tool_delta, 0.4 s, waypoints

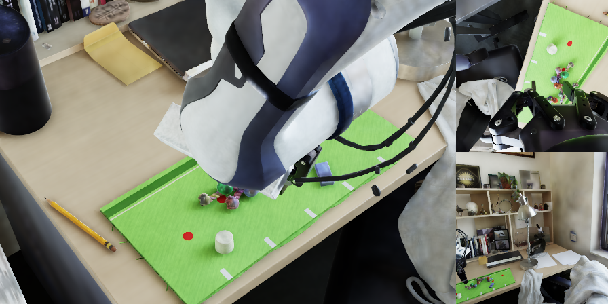R 34 579 529, 5 98 18, -84 -6 54, 56. Camera 701, -1 71 70, 100 1 0

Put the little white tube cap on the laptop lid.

R554521541509501513495
